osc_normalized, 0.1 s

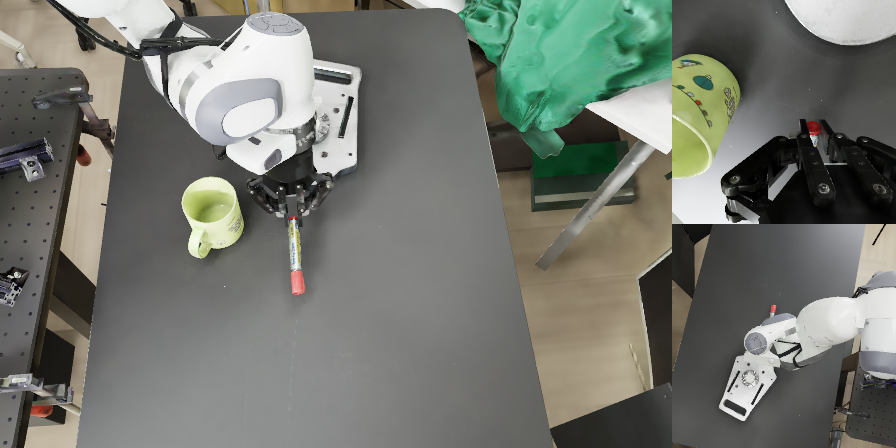R 541 -15 54, 0 -28 -96, 100 4 -1, 17. Camera 577 -449 910, 3 44 -90, 100 -6 1

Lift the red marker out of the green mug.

[0.013, -0.005, -0.029, -0.015, 0.002, -0.018, 1.00]
